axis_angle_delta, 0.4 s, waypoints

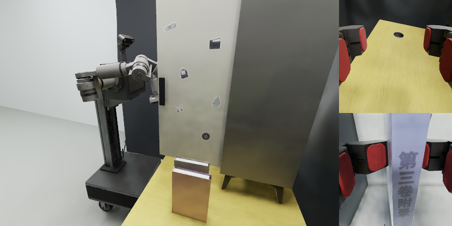R 1008 -129 515, 99 1 -14, 1 -100 1, 9. L 765 250 191, 94 -4 -34, 1 -99 12, 106. Base. Head 0 34. Camera 753 -1134 707, -26 90 -34, 96 28 0

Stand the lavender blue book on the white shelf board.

right position: 0.0 -0.1 0.0; rotation: -0.38 -0.62 -0.69 0.1; gripper: 4.9
left position: 0.0 0.0 0.0
base: 0.0 0.0 0.0
head: 0.0 -0.1
